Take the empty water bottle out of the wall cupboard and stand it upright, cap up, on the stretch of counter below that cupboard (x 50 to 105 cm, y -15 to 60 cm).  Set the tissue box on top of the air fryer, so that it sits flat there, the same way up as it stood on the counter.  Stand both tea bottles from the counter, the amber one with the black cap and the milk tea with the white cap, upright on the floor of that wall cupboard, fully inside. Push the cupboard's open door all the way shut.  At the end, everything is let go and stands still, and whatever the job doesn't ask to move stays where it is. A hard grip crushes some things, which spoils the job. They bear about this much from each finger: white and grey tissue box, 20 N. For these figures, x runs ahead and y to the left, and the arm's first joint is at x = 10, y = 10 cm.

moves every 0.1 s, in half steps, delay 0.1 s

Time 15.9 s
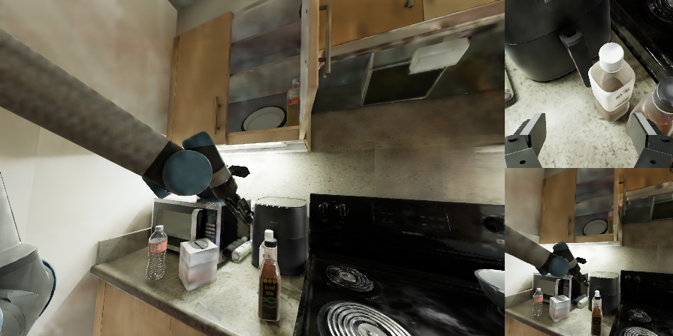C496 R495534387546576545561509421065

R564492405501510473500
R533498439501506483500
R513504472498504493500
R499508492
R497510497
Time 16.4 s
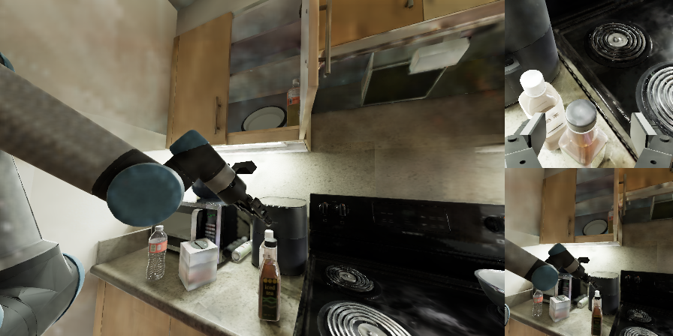C496 R507531371562566542557500418065

R497508497
R496508499
R496506499
R498504499
hold
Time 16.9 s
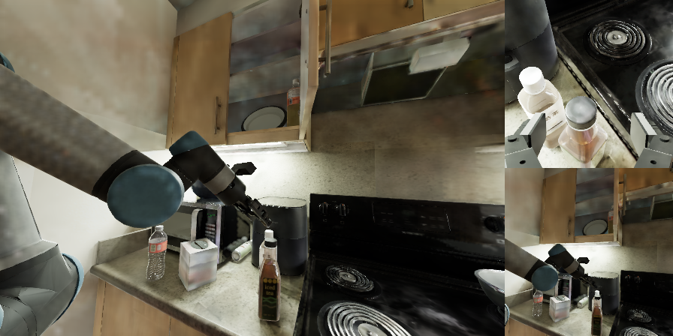C496 R506531371562567542556500417065

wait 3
R503510505505500494500
R508516509511500486500
R513524513515500478500
R514522511515500478500
R514524511515500478500
R513522513513500480500
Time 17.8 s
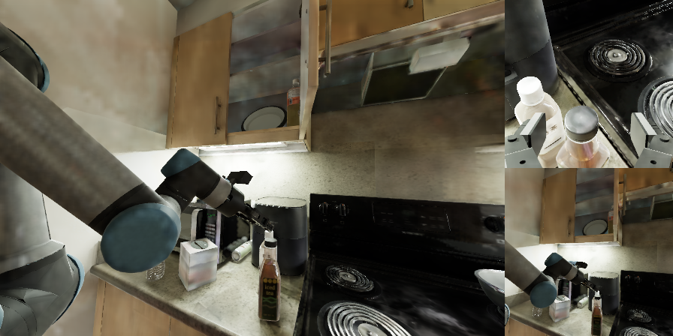C496 R508535373569555547556500417065

R513524513515500478500
R513524513513500480500
R511526512516500480500
R513524513513500480500
R513524513515500478500
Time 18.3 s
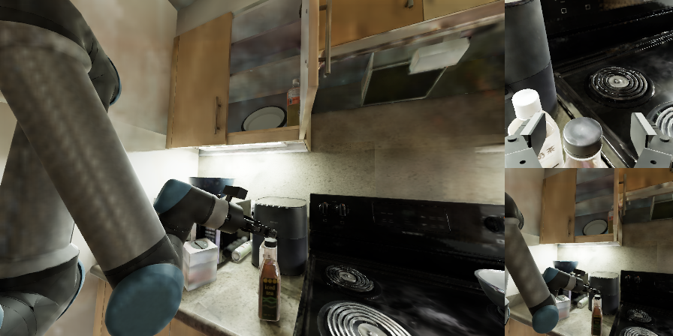C496 R511540375577537552556500417065

R513522513513500480500
R513522513516498480500
R514520514515498478500
R517520514515500478500
R517518514515500478500
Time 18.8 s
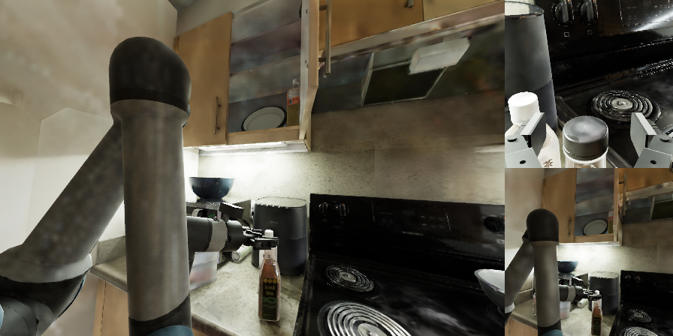C496 R513545378581518556557500418065

R517520514515500478500
R516520515516500477500
R512514510510500485500
R508506506505500494500
R503498503501500498460
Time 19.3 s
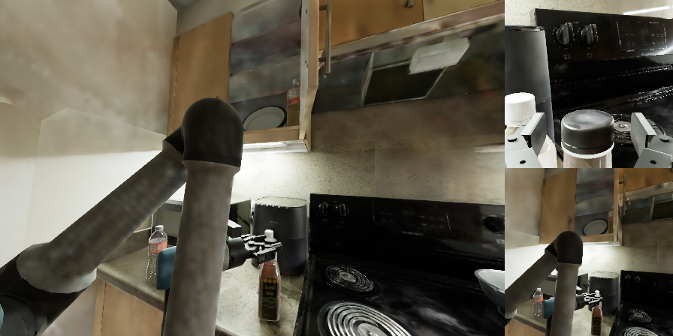C496 R516549380582501557557500418065

R503496503501500498460
R502496501501500498460
R504498501500500500460
R502498501501500498464
R502498501501500498464
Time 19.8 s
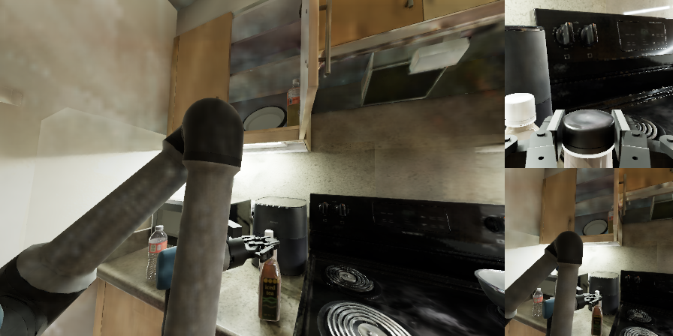C496 R516549380582500557557500418036

R500498500501500498464
hold
R500482500
R500464500
R500420500
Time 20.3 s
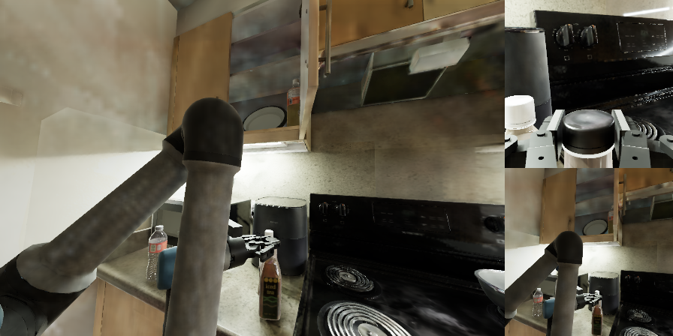C496 R517548380583500557557500417036

R498392499
R497370497
R497370497
R496370499
R496370499
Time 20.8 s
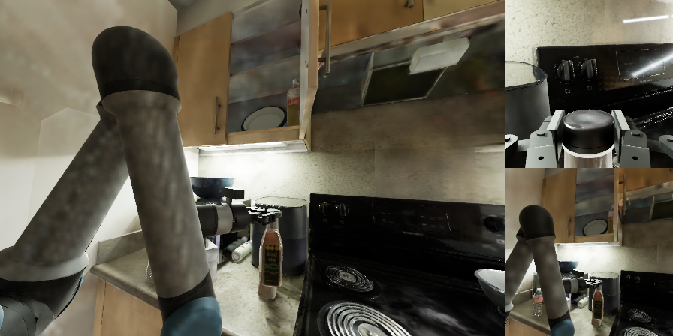C496 R517523380582500557557500418036

R496370502
R496368505500498500490
R492368514500496500490
R491368521501494498490
R488370531501492498490
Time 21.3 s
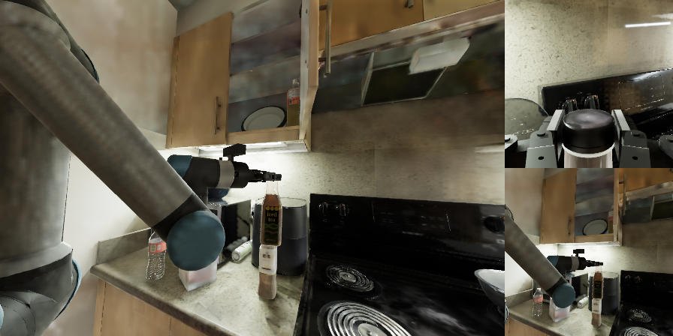C496 R516495382582501558558500418036

R487372536501492498490
R482374545501490498490
R481374549501488498490
R480376551501486498490
R480376551501488498490
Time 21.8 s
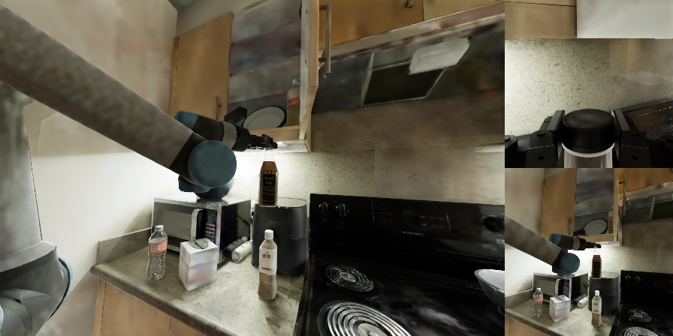C496 R513468391577501564564500423036

R480378551500488497490
R479376552501488498490
R478376549501488498490
R477376551501488498490
R479378552501488498490
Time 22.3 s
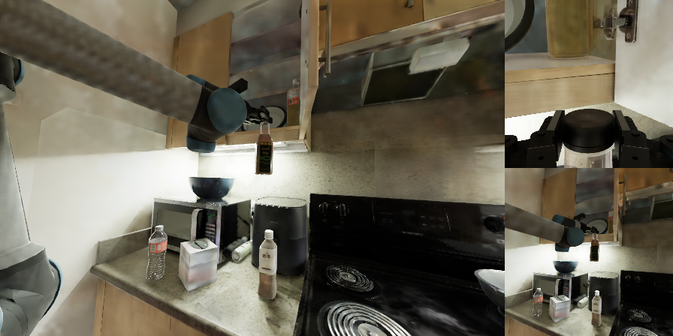C496 R509441402571500571571500429036

R480380553500486500490
R483380553500486500490
R483382553500488500490
R483382553501488498490
R480382553501488498490
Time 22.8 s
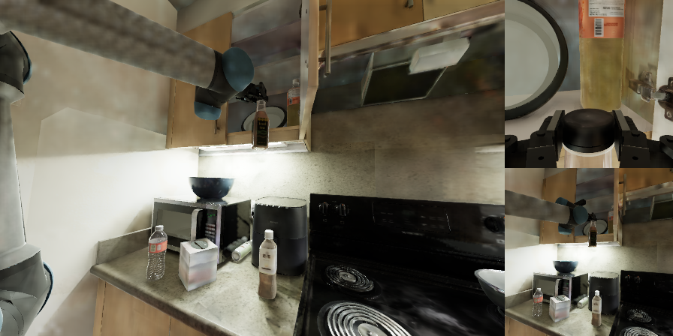C496 R505415414564500577577500436036

R482382552500486500490
R482384555500488500490
R483384553500488500490
R482384555500488500490
R488426534500492500490
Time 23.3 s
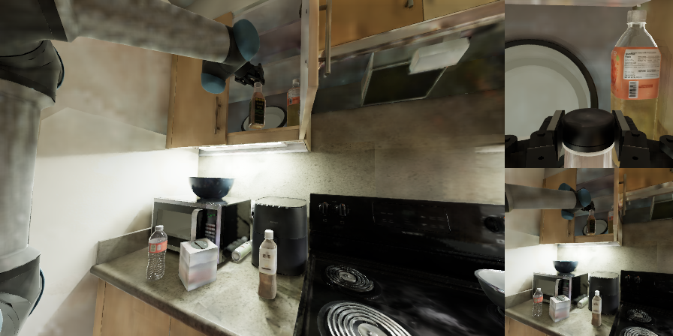C496 R501388425556500583583500444036

R495468519
hold
hold
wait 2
R508498512
R530494542
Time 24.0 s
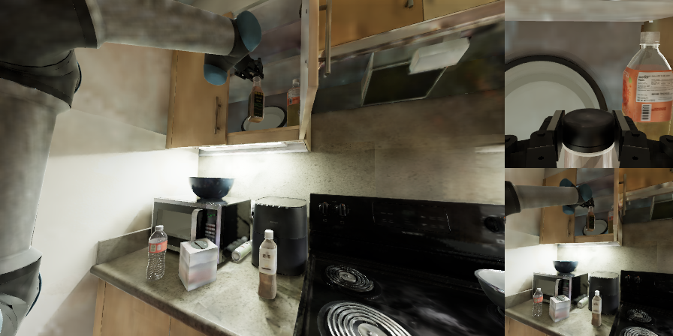C496 R500382429554500584584500446036

R556494581
R573500610
R576512620
R566520607
R542518575
